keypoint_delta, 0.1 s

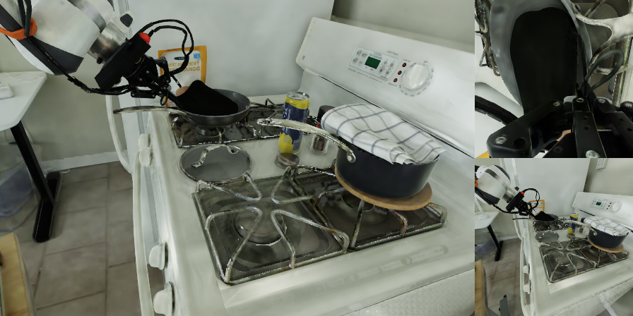R -161 266 707, 63 71 31, -69 69 -19, 4. Camera 366, 3 54 84, 100 -5 0

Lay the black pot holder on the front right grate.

R500499500497504499503498501
